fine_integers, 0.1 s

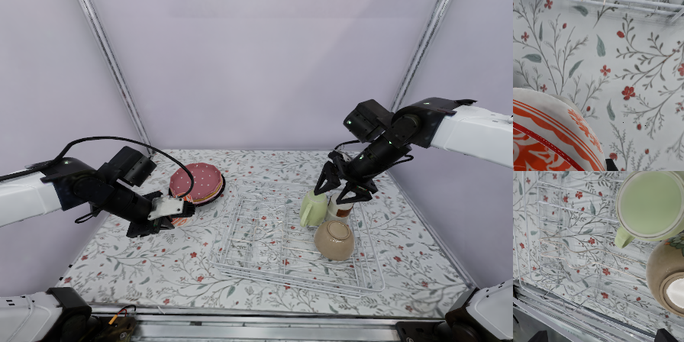R 248 -164 213, 6 48 -87, 1 -88 -48, 70. L 208 249 139, 23 -33 -92, -97 -9 -21, 4. Camera -93 8 579, 77 2 -64, 2 -100 -1
24814,-16359,21330,-26374,3,-810,7020,20756,24857,13865,21792,-20573,6110,432

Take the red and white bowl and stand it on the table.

23053,-19439,17843,-29270,256,165,6898,20276,28092,10260,22977,-22773,3083,0
